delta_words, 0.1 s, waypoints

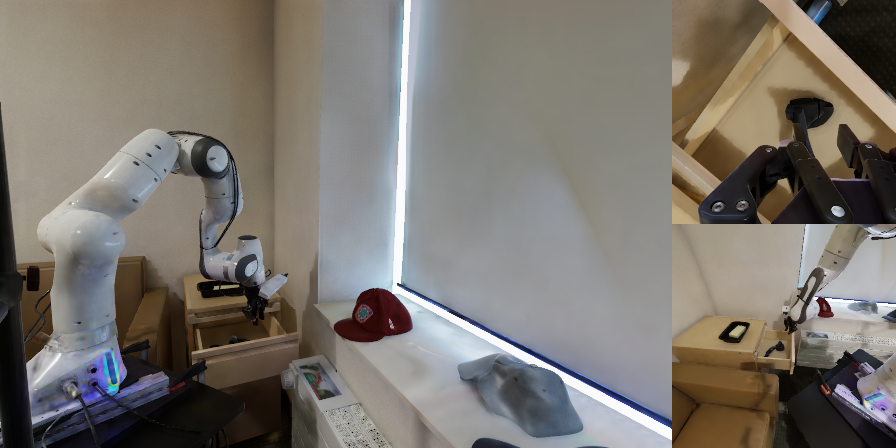R -287 528 1224, 5 97 23, -40 23 -89, 38. Camera 521, 0 12 99, 100 -2 0

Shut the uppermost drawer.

R right 8 up 10 near 41 tipaway 1 cw 2 tipleft 1 close 17
